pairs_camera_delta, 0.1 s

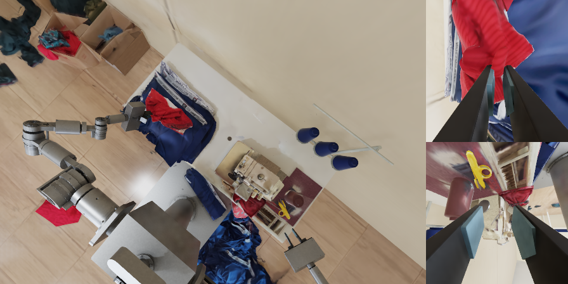R 379 451 1117, -34 -61 72, -89 45 -4, 34. L -352 -154 1265, 56 -21 80, -43 75 50, 9. Camera 1308, 0 -11 -99

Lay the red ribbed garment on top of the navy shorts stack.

R: position x=+0 y=+0 z=+0 grip=-1 | L: position x=-4 y=+3 z=+1 rotation rx=-0.4 ry=+0.0 rz=+0.4 grip=-9
